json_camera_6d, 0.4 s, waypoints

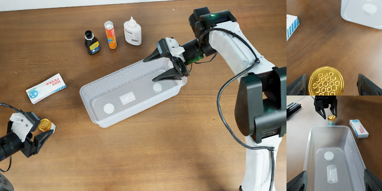R 24 -72 796, -89 39 24, -33 -91 25, 61. L -305 96 869, 57 -36 74, 74 62 -27, 56. Camera 894, -1 -37 -93
{"right": {"position": [0.024, -0.072, 0.796], "rotation": [-0.320, -0.145, -0.936, -0.329, -0.910, 0.253], "gripper": 0.061}, "left": {"position": [-0.305, 0.096, 0.869], "rotation": [0.362, -0.697, -0.619, 0.738, 0.620, -0.267], "gripper": 0.056}}

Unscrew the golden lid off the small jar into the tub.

{"right": {"position": [0.024, -0.072, 0.796], "rotation": [-0.320, -0.145, -0.936, -0.329, -0.910, 0.253], "gripper": 0.062}, "left": {"position": [-0.307, 0.091, 0.877], "rotation": [0.397, -0.712, -0.579, 0.738, 0.623, -0.260], "gripper": 0.025}}
